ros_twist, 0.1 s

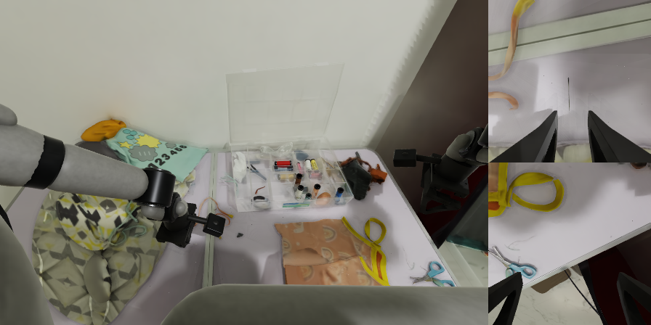R 412 -378 138, 1 1 -100, 88 -47 0, 83. L 351 212 26, -2 1 -100, -99 12 2, 26. Base. Camera 65 61 607, 70 0 -72, 1 -100 1

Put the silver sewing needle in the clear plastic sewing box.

right_twist: {linear: {x: -0.001, y: -0.041, z: 0.002}, angular: {x: -0.02, y: 0.00, z: -0.11}}
right_gripper: {position: 0.084}
left_twist: {linear: {x: -0.001, y: 0.008, z: -0.010}, angular: {x: 0.00, y: 0.00, z: 0.00}}
left_gripper: {position: 0.026}
cmd_vel: {linear: {x: 0.000, y: 0.000}, angular: {z: 0.00}}
